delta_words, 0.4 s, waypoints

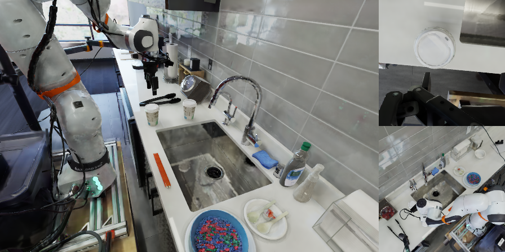R -180 423 931, -1 100 0, 47 0 -88, 88. Camera 657, 3 56 83, 100 -5 0

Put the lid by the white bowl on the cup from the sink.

done
